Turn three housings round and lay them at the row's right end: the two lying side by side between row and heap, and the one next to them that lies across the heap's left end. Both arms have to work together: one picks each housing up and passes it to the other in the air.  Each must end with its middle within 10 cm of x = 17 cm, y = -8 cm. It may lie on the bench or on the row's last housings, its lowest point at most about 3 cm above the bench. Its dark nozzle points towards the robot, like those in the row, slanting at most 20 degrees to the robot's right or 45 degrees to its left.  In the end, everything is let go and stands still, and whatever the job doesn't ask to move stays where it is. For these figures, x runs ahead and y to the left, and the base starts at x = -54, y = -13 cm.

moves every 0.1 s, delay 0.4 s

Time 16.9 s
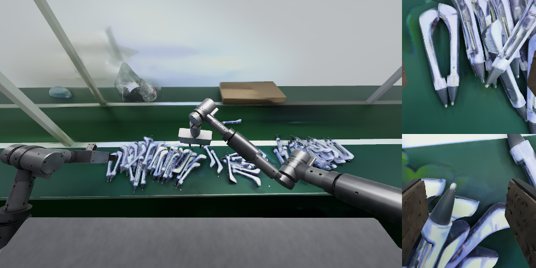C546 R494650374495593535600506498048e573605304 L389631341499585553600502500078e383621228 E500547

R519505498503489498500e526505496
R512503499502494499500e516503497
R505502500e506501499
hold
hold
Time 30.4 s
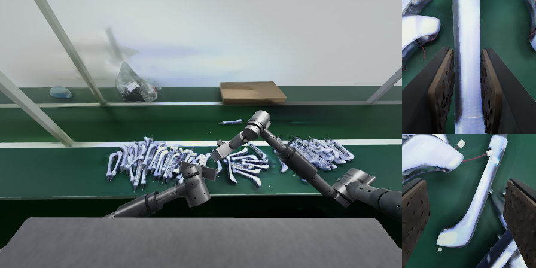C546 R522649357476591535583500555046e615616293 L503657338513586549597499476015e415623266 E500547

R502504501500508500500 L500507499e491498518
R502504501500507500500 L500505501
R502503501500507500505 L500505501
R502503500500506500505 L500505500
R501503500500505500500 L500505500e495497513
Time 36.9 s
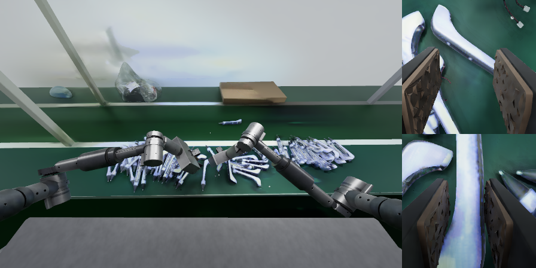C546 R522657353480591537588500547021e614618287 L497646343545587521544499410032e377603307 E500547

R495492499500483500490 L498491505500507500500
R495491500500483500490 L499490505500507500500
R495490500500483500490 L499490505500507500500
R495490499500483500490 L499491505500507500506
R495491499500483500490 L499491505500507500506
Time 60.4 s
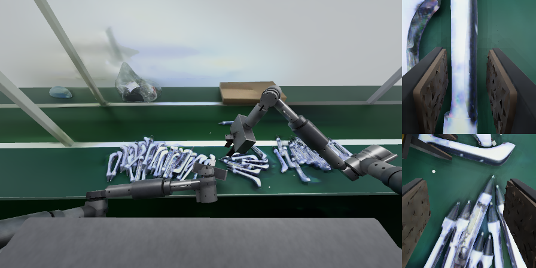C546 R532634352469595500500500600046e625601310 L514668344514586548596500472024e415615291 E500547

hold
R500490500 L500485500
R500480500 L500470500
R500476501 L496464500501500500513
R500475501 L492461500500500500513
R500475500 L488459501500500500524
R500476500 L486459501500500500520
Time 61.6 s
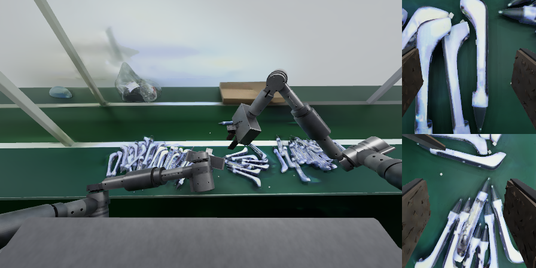C546 R532619352469595500500500600046e622596316 L509643344514587548596500473064e415612296 E500547

hold
hold
hold
hold
hold
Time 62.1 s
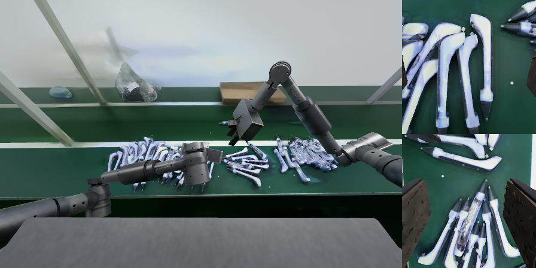C546 R532614352468595500500500600046e621594318 L506634345514586549596500473077e415610300 E500547

hold
hold
hold
hold
hold
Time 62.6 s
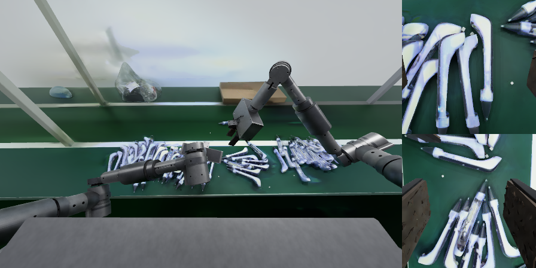C546 R532614352468595500500500600046e621594318 L506634345514586549596500473077e415610300 E500547

hold
hold
hold
hold
hold
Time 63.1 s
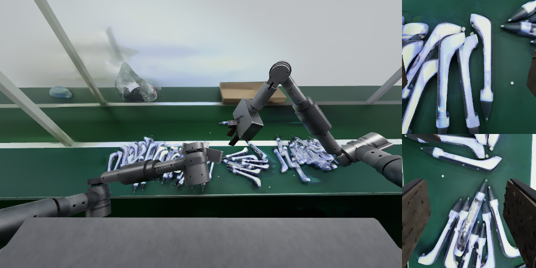C546 R532614352468595500500500600046e621594318 L506634345514586549596500473077e415610300 E500547

done
